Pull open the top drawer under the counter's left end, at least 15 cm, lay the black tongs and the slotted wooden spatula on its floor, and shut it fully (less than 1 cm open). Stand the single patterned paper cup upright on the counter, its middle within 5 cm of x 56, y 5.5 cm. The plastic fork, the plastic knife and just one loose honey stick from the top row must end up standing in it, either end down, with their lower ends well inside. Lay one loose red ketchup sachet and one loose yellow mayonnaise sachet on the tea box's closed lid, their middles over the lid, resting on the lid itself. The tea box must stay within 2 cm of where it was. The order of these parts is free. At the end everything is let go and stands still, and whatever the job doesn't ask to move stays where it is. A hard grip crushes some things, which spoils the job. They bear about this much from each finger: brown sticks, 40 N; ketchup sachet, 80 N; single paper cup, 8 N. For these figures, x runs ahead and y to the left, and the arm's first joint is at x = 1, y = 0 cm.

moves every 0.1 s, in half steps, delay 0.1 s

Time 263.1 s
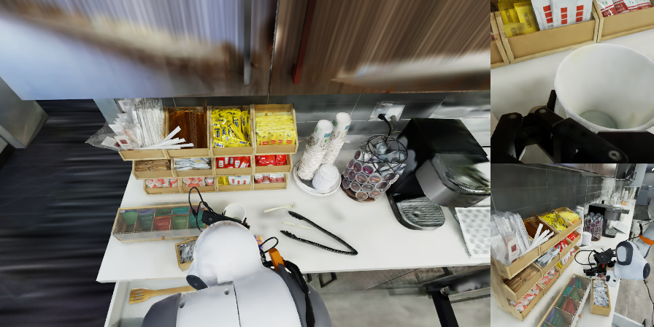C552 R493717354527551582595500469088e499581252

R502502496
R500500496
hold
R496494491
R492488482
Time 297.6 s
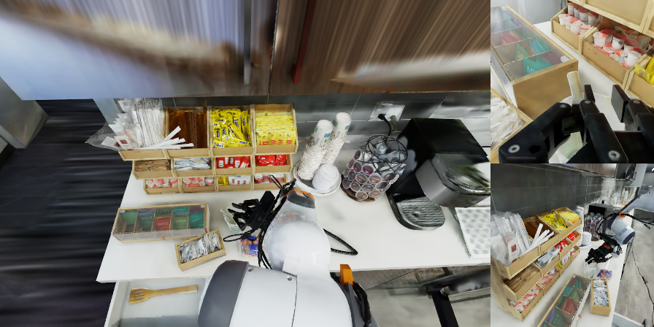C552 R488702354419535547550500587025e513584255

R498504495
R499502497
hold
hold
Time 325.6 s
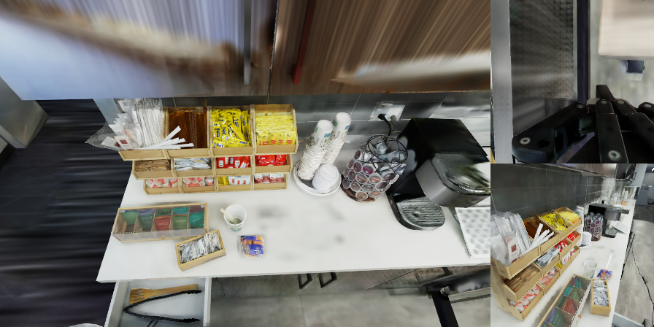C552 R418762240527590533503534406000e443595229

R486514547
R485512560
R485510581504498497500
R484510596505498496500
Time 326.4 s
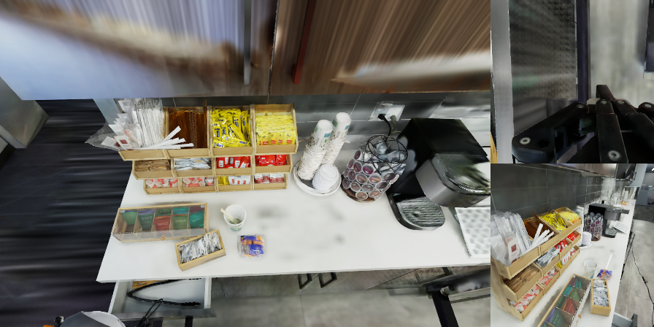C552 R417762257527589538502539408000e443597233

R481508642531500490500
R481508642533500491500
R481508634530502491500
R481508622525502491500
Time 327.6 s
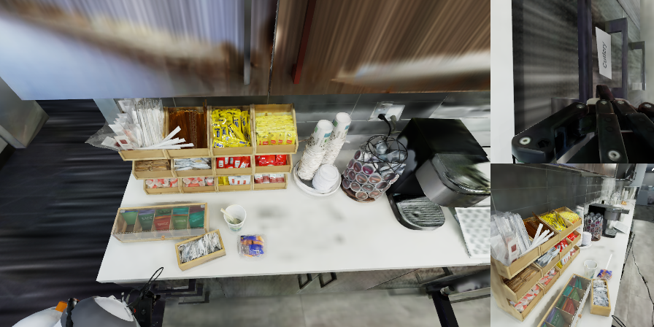C552 R416762287531580552501554416000e440602238

R486508529506498494500
R487508527506496494500
R487508527506496494500
R487508527506496494500
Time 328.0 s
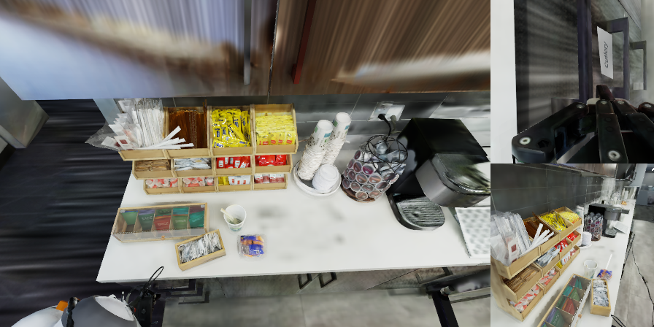C552 R416762288531580552501554416000e440603239

R487508525503498495500
R488508518
R492506510
R499502506
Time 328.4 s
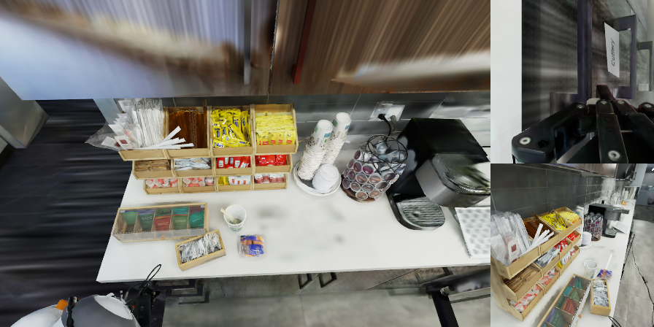C552 R414763290531578554504556417000e439605239

R499498506
R501496507
R501496507
R501496507
R501496507
R501496507
R501496507
R501496507
R501496507
R494480494
R488466484
R481426464
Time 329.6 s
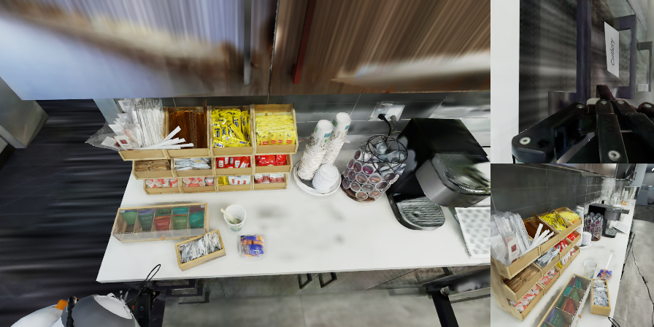C552 R414763290531578554504555417000e439604239

R476390444
R494350428
R519326415
R546310416
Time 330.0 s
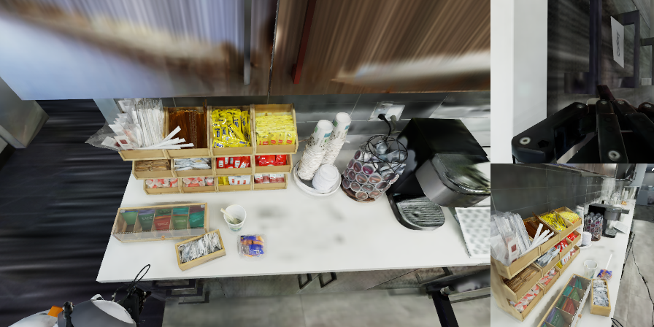C552 R408751288532577555504557418000e443598236

R563302423497504501500
R563318480501510503514
R559338530503518504505
R551364578505526507500
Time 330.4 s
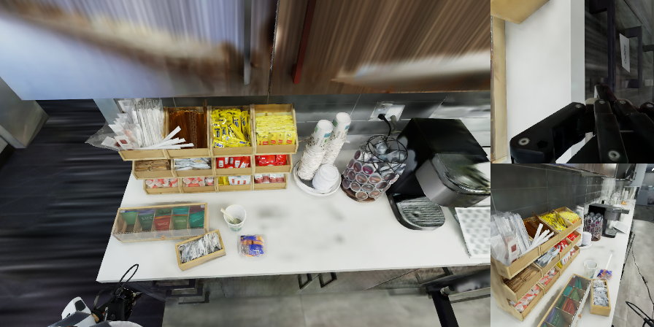C552 R410725285533576556502559419007e460583229

R544384606504530509494
R537396619508534514500
R529398621510538519500
R525398616513540526506
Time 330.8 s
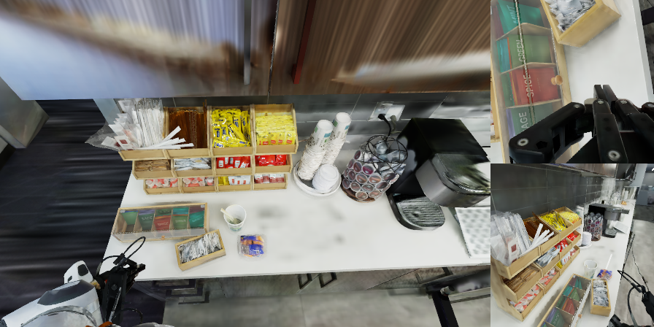C552 R416704308538574556484565426005e471577229

R523394611516544529506
R528392607521548537515
R532390604525552541511
R541392600528554545509
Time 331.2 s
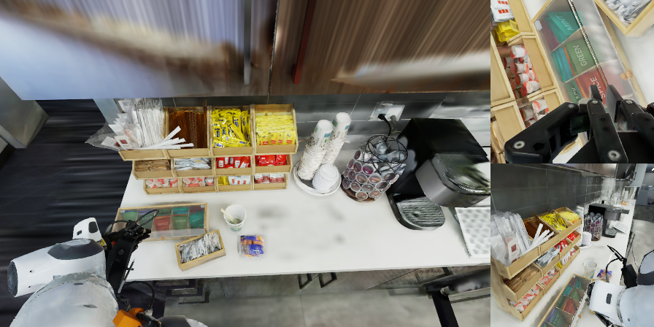C552 R420686330539573556459568440022e476576231

R546394598529556548500
R554396596529556548500
R560400595530554549500
R568404592530554549500
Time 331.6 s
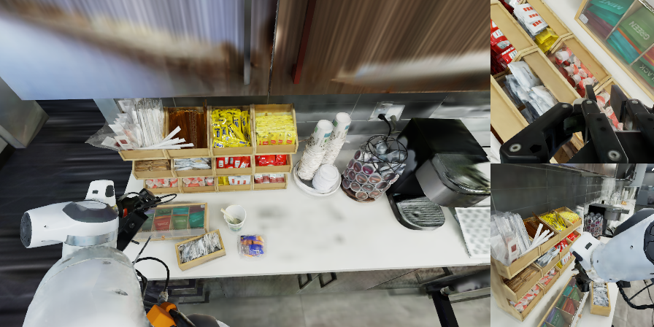C552 R429671348540571557435566463022e480575233

R573410588530552549500
R577414584530550549500
R579418580533548548500
R584422576533548548500
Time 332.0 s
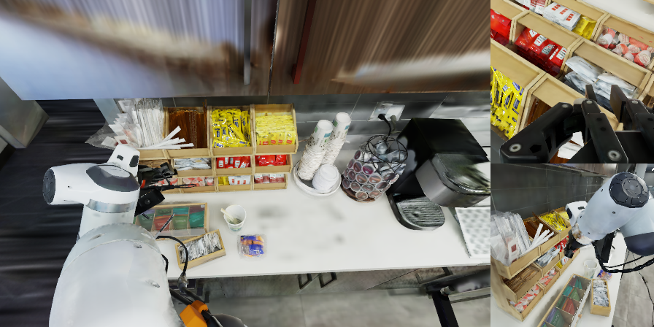C552 R446652367543569559416554498022e484575234

R586424572534546546500
R589426570534546546500
R589428570534544546500
R583460573530538541500
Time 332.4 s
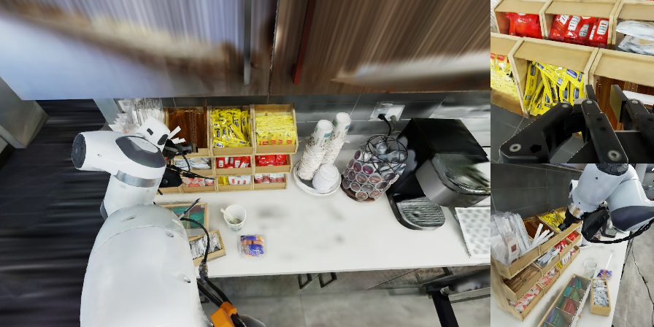C552 R462640379546566560411539525022e487575236

R574490577525530537500
R552538579517518528500
R534572583510510519500
R513584571504504514500
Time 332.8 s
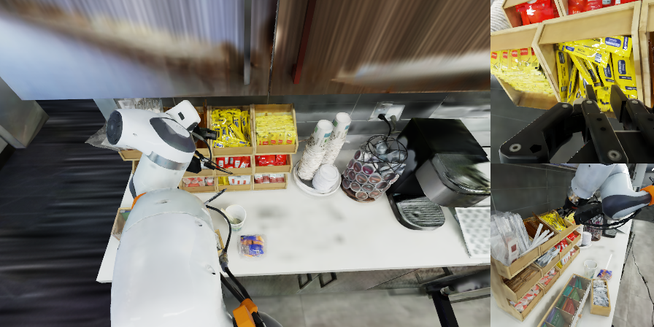C552 R479635390547565560413523543022e489576239

R498578561503502511500
R484554541503500511500
R476532523503498511500
R472516510503498511500
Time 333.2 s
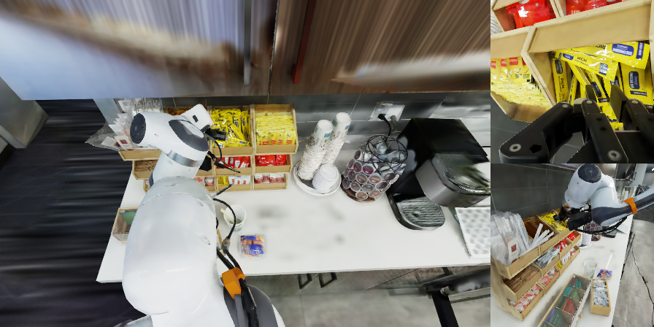C552 R483645398548564560414523545022e485579247

R471510502503498511500
R473510499502498513500
R474514497502498513500
R477514496501498510500
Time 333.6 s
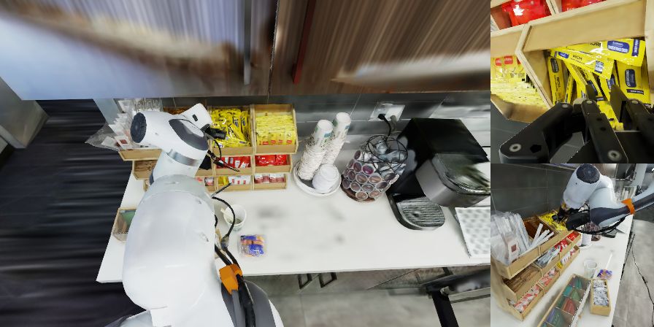C552 R482645399547565560413521545022e485580248

R484512496501498507500
R490512492
R493508492
R498504492
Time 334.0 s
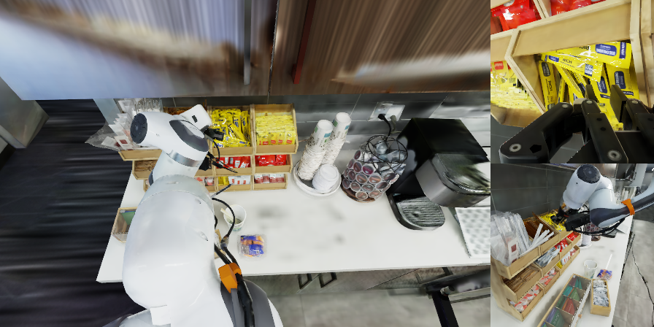C552 R480646400544566561412518544022e485580248

R499500493
R501498494
R501496494
R500496496
R500496496
R500496496
R500498496
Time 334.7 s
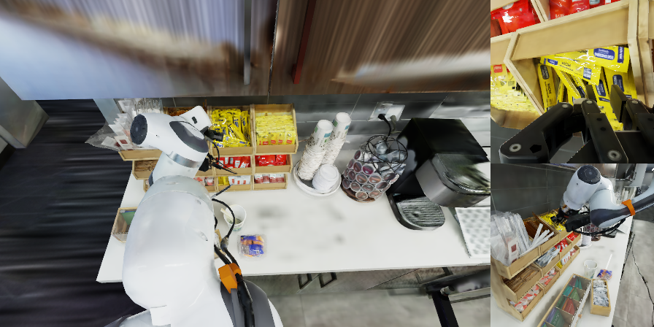C552 R480646399544566561412517544022e485580248

hold
hold
hold
hold
